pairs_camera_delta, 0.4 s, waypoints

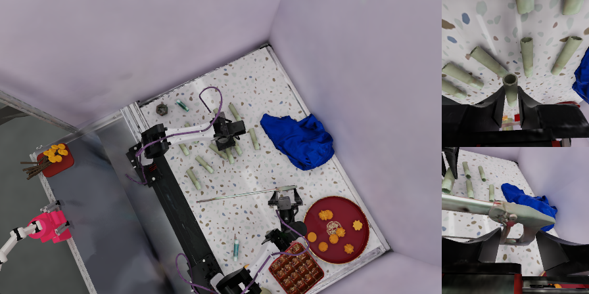R 267 174 1254, -4 -94 33, 93 -16 -32, 72. L 28 1 1366, 8 14 99, 95 -32 -3, 25. Camera 1434, 0 -16 -99

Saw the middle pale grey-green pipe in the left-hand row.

R: position x=+0 y=+0 z=+0 rotation rx=+0.1 ry=+0.0 rz=+0.2 grip=-42 | L: position x=+50 y=+58 z=-19 rotation rx=+0.1 ry=+0.7 rz=-0.6 grip=-25
